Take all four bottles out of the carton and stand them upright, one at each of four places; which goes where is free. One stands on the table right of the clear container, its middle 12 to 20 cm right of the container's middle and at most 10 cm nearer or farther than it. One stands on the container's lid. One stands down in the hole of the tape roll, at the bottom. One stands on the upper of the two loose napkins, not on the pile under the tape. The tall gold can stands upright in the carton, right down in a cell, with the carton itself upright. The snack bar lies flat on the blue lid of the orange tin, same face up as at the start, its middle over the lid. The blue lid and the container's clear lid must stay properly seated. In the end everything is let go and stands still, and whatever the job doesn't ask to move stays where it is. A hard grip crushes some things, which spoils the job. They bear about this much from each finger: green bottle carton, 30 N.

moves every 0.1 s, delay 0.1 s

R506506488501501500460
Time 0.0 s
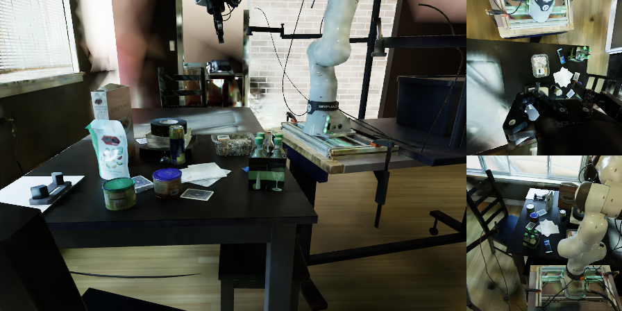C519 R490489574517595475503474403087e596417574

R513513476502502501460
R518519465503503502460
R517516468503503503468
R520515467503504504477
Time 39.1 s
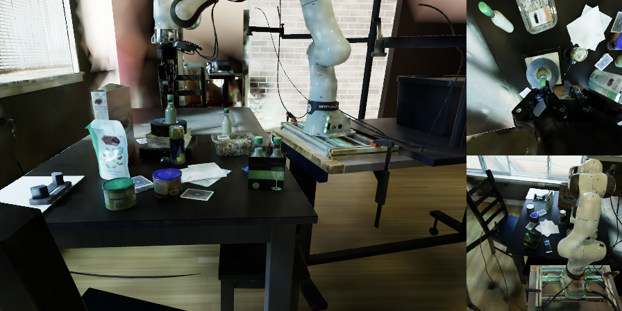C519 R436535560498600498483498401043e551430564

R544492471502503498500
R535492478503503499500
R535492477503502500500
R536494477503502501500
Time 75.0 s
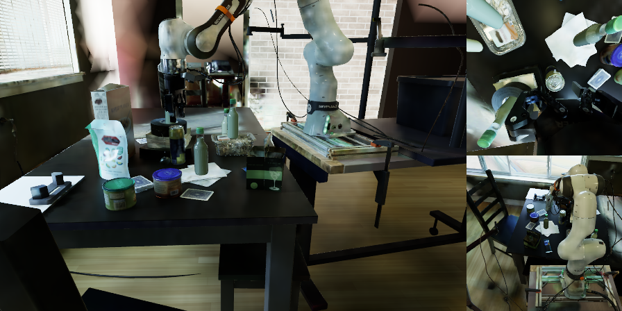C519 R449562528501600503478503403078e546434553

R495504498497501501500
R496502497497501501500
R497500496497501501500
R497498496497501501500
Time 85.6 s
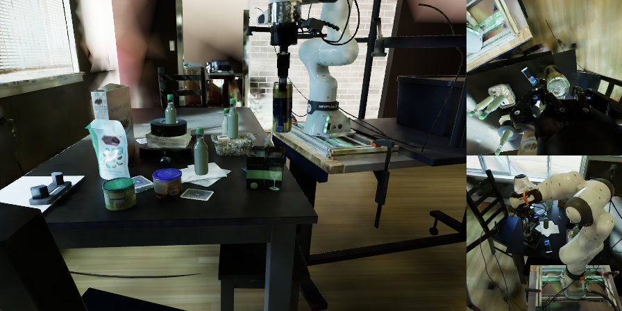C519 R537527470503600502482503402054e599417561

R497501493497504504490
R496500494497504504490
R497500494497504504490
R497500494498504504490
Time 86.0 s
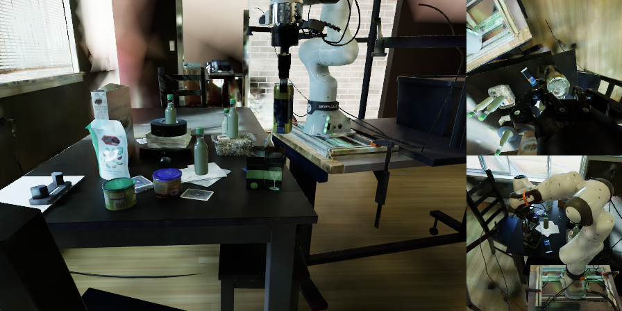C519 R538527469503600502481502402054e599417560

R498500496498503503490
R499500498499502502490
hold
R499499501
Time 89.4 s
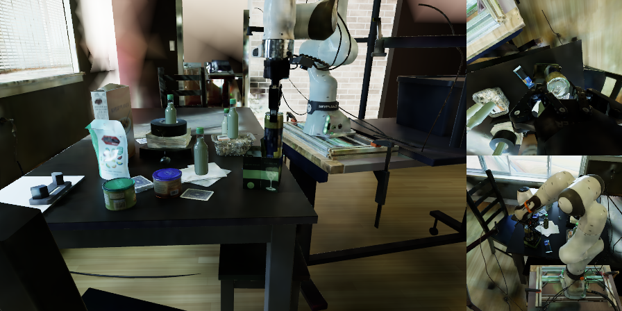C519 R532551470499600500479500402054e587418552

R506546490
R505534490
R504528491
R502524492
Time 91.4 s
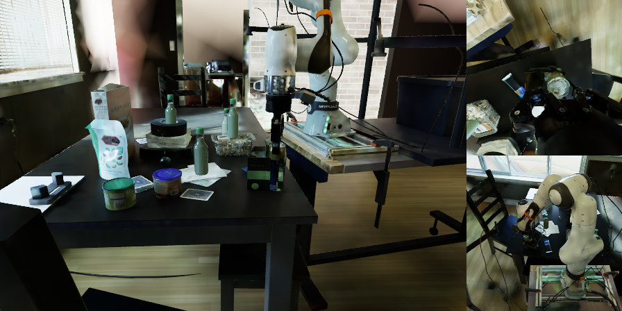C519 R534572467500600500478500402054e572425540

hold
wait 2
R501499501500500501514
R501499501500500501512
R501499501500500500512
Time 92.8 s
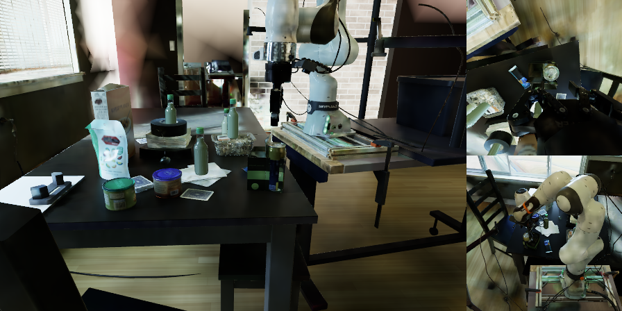C519 R532548467497600499482499402065e586419551

R505455546501486497500
R504470551500486497500
R506484541500490496500
R507496543500490496500
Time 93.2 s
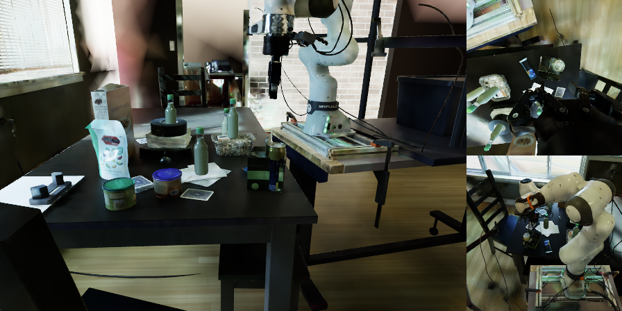C519 R530533477497600500494500400065e599417562

R507505545500489496500
R506510551500488496500
R507509542500490496500
R506516539499490497500
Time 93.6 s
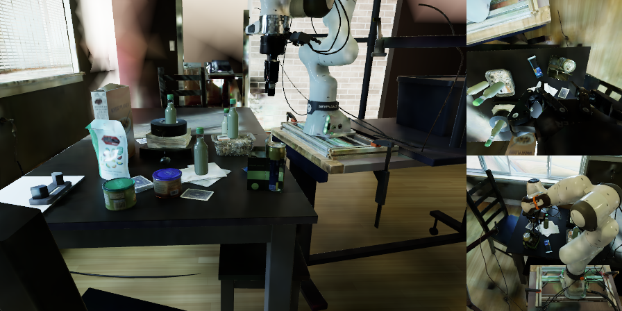C519 R529533489498600501502501400065e605417568

R506523536499490498500
R504530538498489498500
R503526530498491498500
R502531527498490499500
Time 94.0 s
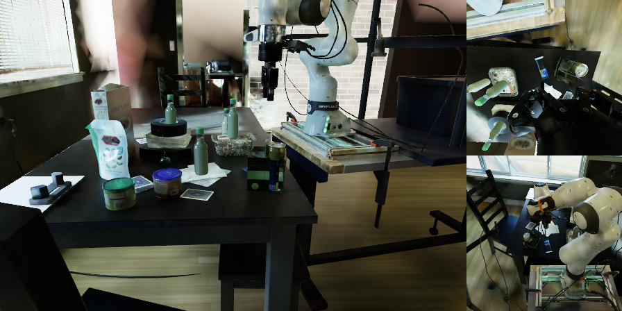C519 R530540500499600502511502401065e607417571

R501535523498489499500
R501542523498488499500
R501537519499490499500
R500541516499490499500
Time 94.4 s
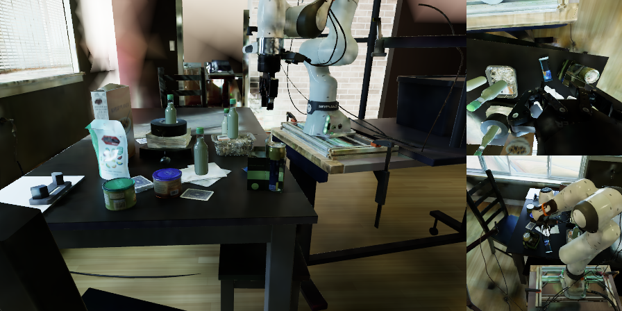C519 R530548505499600500518501402065e605417570

R499544513500489499500
R498550513500488499500
R498543512501490498500
R498545511501490498500
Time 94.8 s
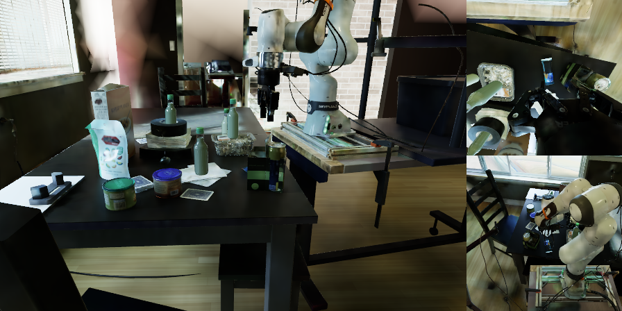C519 R530558508498600499526500403065e599416566

R497547509501490499500
R497551509500490499500
R498545509501492498500
R499542508501494498500
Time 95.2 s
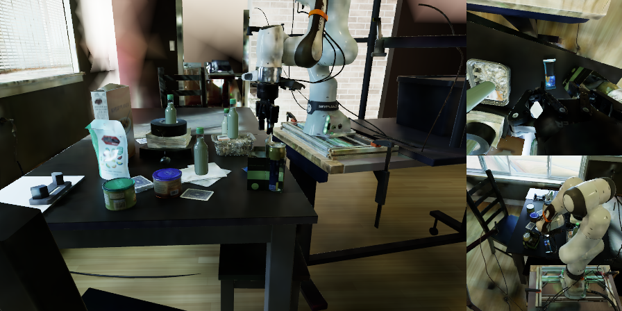C519 R530570510498600499533500406065e588417559

R498537506501495498500
R497532503500497499500
R497528502
R497525501
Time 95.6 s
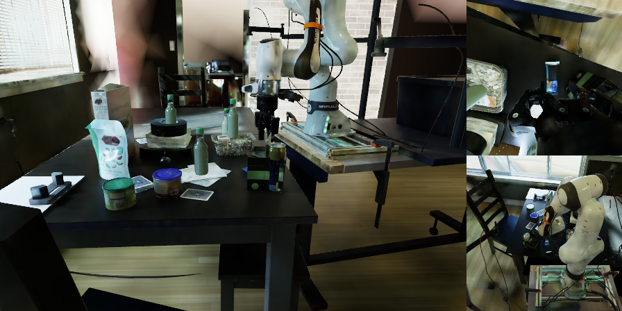C519 R531579511499600500537500407065e578420553

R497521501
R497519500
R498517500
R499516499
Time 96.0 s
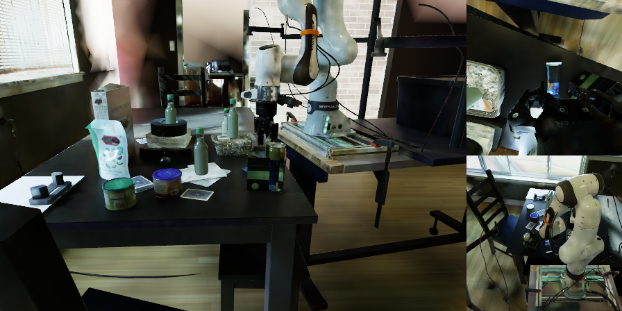C519 R530584512499600500537500407065e572422550

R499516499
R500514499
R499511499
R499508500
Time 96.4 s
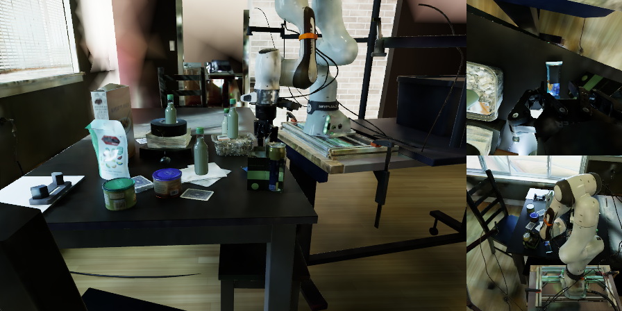C519 R530587512499600500537500407065e569423548

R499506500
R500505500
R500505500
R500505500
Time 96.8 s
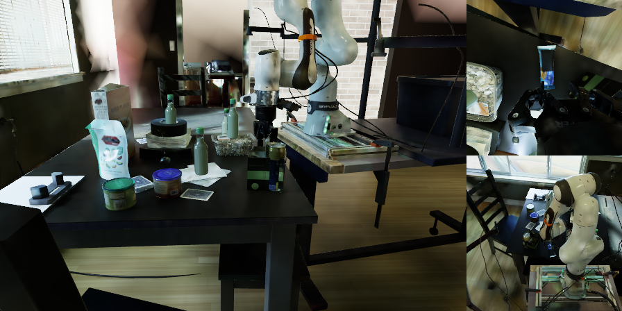C519 R530587512499600500537500407065e568424547

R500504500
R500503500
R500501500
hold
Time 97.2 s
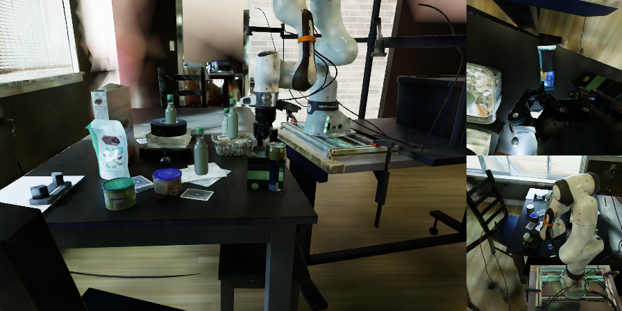C519 R530589512500600500537500407065e567424546

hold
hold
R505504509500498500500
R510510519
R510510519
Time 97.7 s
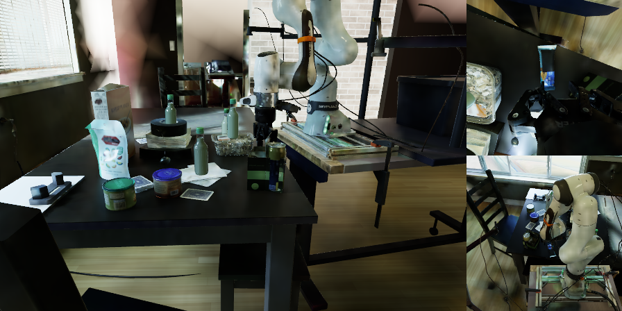C519 R530589512500600500537500407065e566425546

R512516519500497499500
R511519515500497500500
R510520514500496500500
R508520510500497500500
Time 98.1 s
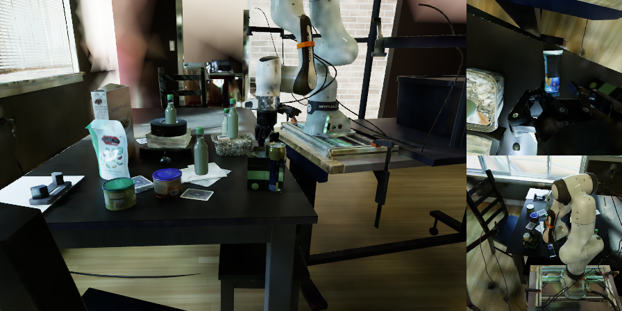C519 R532593517499600500538500408065e563427544

R506518507
R503515505
R501513504
R499512503
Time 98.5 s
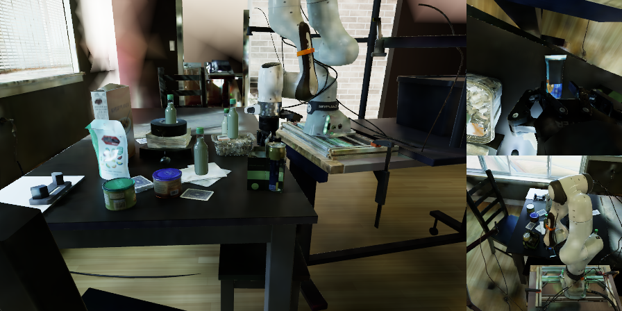C519 R534598519500600500539500408065e559430540

R498512502
R498512502
R498510502
R498507502
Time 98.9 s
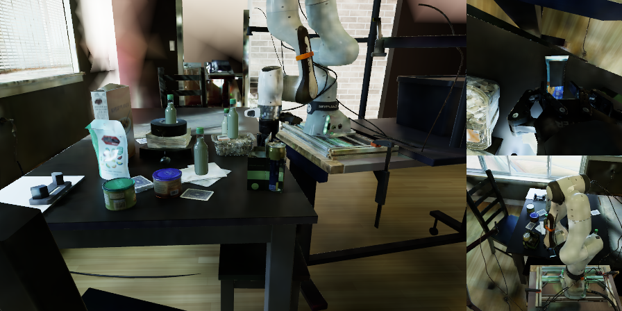C519 R534601519500600499539500408065e557433537

R498504502
R498502502
R498501502
R499500502
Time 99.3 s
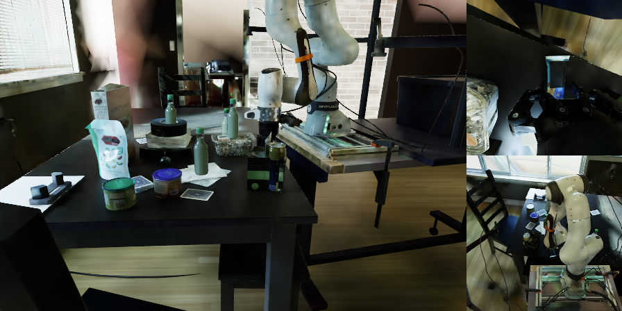C519 R534602519500600500539500408065e555434536

hold
hold
hold
hold
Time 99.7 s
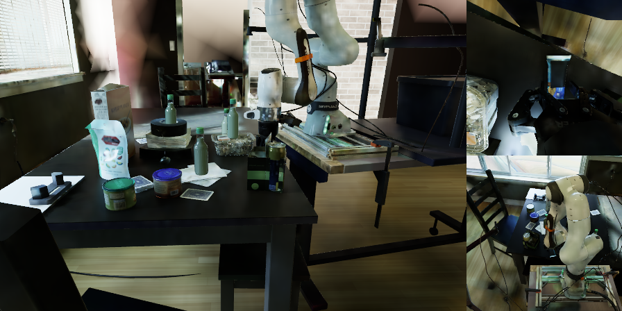C519 R534602519500600500541500409065e555434536

R500500500500500500460
R501500500500500500460
R501500499500500499460
R501500499500500499460
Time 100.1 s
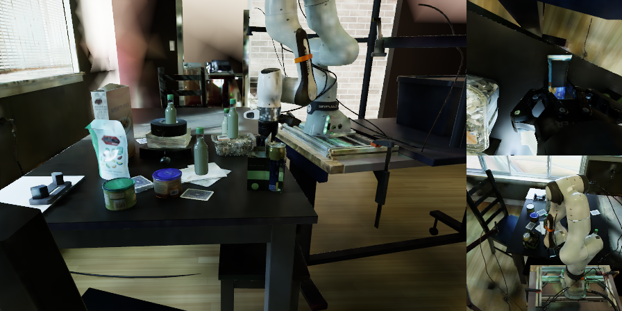C519 R533602519500600500541500409048e555434536

R501499499500500499460
R501499499500500499462
R501477499500500499462
R500454499500500499462
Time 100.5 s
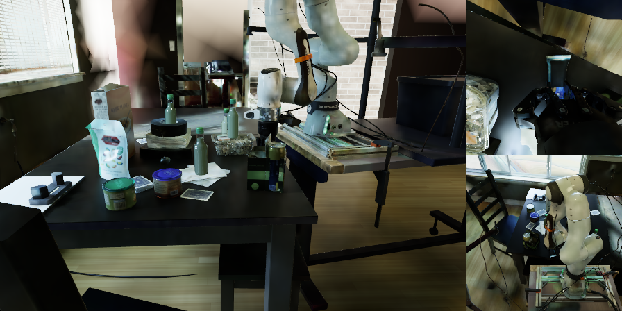C519 R534602519500600500541500409037e557432539

R497432499
R494415500
R496429507
R495429509502500503490
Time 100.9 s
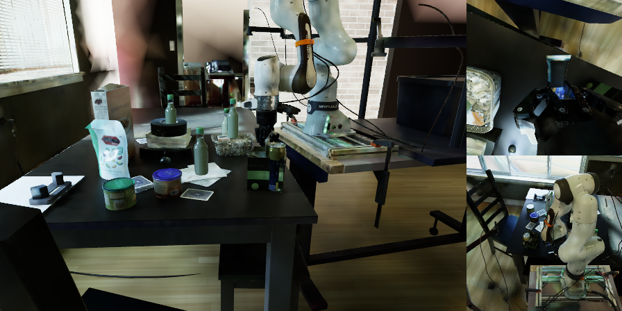C519 R532589515502600498540497409037e566425548

R495430507502499502490
R486428498
R477425490
R466431479
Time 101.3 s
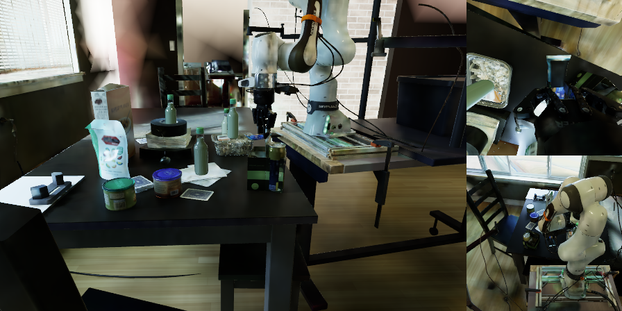C519 R528571514501600499541499409037e586418557

R459440472
R457459471
R456475473
R456487475503501499490
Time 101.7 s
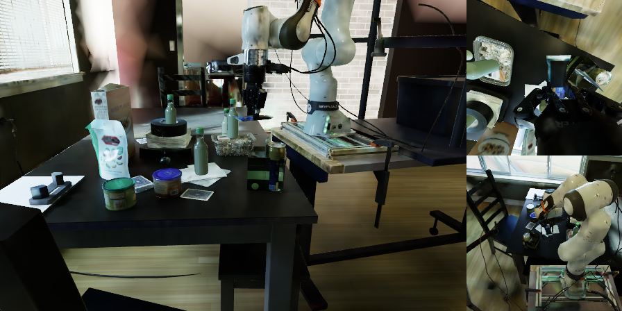C519 R516553504499600497542498409037e593417560

R467496484504501499490
R466501483504502498490
R464503481504502499490
R459502477504503499490
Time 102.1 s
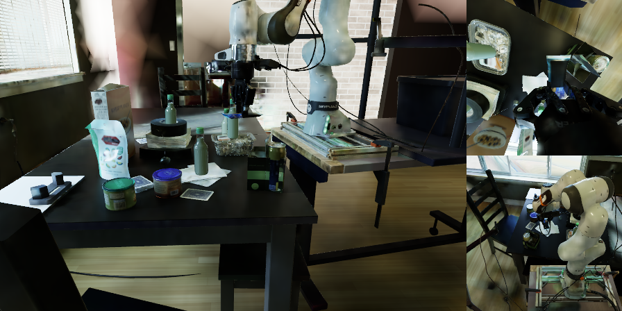C519 R507551499499600497543497410037e586418558

R467502483504503499490
R465502482504503499490
R462502481504503499490
R457501477504503500490
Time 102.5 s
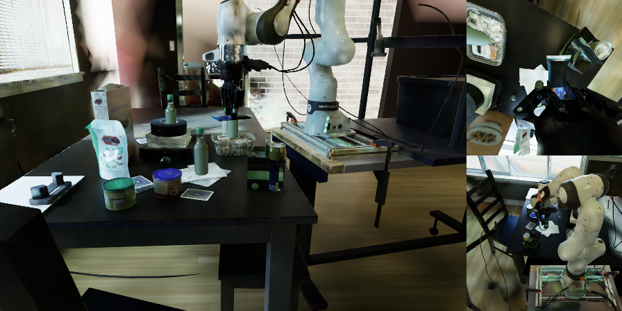C519 R499552492500600497543497410037e576420554

R465501484503503500490
R463502483504503500490
R461502483504503500490
R456501479504503500490
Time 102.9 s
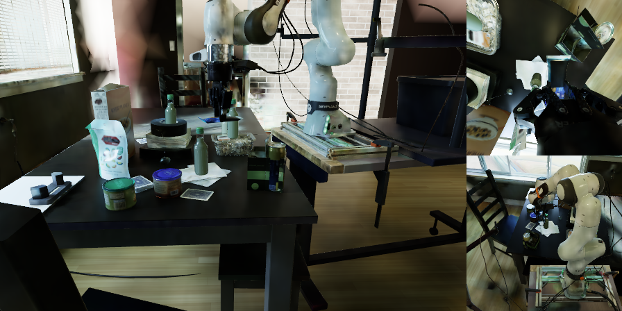C519 R490552485500600496543497410037e567423550

R464501485504503500490
R462503484504503500490
R460504483505503500490
R456504479505503501490
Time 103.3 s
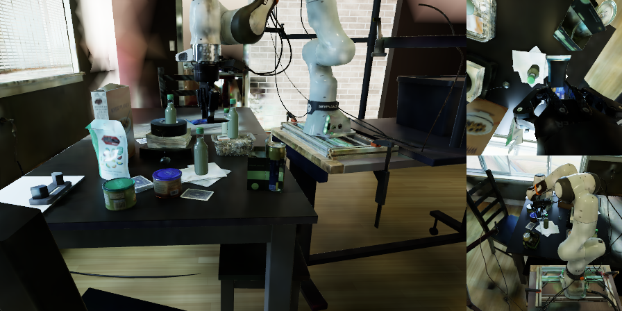C519 R480552478501600496543496410037e559428547

R464504485505503501490
R463509484505503501490
R461513484505503501490
R456516481505504501490
